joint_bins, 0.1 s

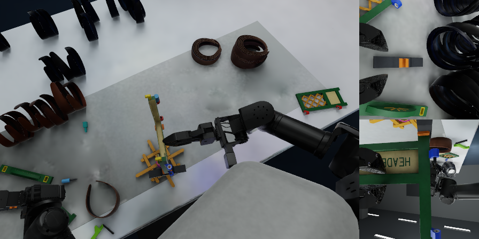R joints -14 -45 37 -88 68 -47 -28, 369 -31 170, 26 97 0, 0 0 100, 20. L joints -3 10 16 -97 52 28 69, 423 513 41, 25 66 -70, 94 -35 0, 44. Camera 165 21 872, 34 -17 -93, -44 -90 0

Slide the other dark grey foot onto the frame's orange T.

128 128 128 128 128 128 128 0 126 129 128 134 127 126 124 122
